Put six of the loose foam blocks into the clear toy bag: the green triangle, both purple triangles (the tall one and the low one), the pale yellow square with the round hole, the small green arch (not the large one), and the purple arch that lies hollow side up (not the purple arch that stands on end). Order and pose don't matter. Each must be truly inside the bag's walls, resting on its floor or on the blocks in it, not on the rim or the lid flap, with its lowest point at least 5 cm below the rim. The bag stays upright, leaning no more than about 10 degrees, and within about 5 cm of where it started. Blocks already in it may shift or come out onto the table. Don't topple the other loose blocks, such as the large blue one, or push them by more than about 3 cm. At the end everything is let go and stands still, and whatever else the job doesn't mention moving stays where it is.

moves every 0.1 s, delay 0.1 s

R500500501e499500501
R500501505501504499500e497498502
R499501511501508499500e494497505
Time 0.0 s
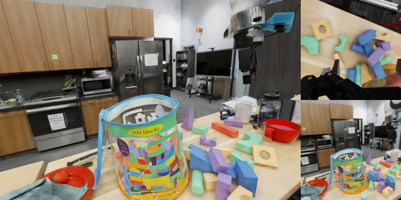C517 R582524359507598484431494427088e653456278

R498502519502513498500e489494509
R498503528503518497500e484492514
R498503536504523496500e480490519
R498504544505527494500e476488524
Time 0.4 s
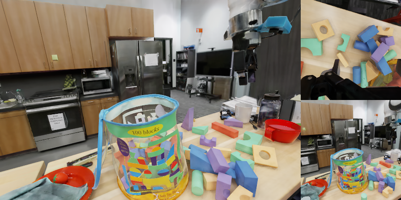C517 R582525364507599485421496438088e650454280

R499505551505531493500e472487530
R499507557505535493500e470487535
R501509562505538493500e468488539
R503511566506540493500e467489543
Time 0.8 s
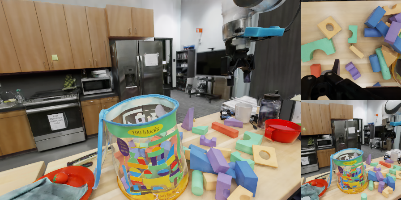C517 R582528376507599488407502463088e644452285

R506514569506542492500e468491546
R508517571507544492500e468493550
R511520573507546492500e470496553
R514523575507547492500e471499555
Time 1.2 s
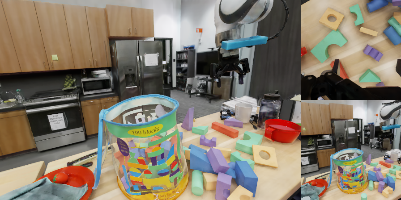C517 R585533394509599490401509505088e636449296

R517526575507547493500e473502557
R520528575507547493500e476505559
R522531574508546493500e479508559
R525533572508546493500e482511559
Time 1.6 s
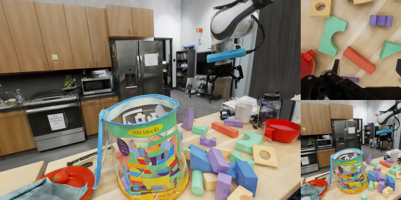C517 R590541414511599493414513550088e629450311

R527534569508545494500e484513557
R529535566508544494500e487516556
R530536562508542495500e490518554
R531536558507540495500e494519551
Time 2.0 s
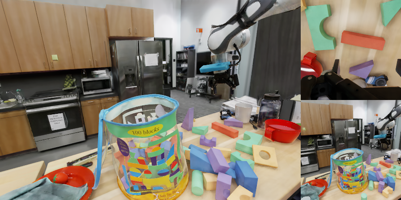C517 R599552432513599495446511583088e625453326

R529535553507537496500e496520548
R528533548507534496500e498520544
R525531543507531497500e500520540
R523528538506528497500e501519535
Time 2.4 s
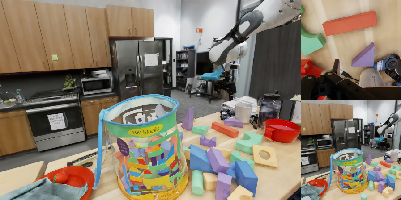C517 R609563446515599496481506598088e624457338

R520524533505524497500e501517530
R517520528504520498500e502515525
R512515523504515498500e502512520
R508509517503510499500e501509514
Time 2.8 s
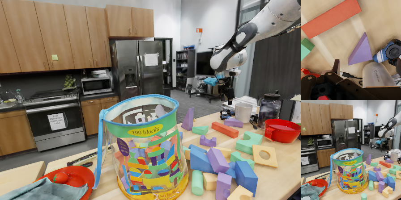C517 R616571454517599497504502600088e625462346

R503503512502506499500e501505508
R500499508502504499500
R499497507
R499498506
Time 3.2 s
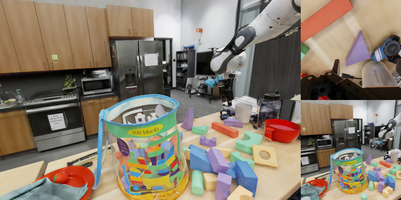C517 R617573456517599497511501599088e625463349

R500498505
R500499504
R500500503
hold
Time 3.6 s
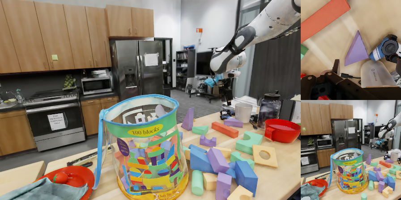C517 R617573457517598498512500599088e625463349

hold
hold
hold
hold
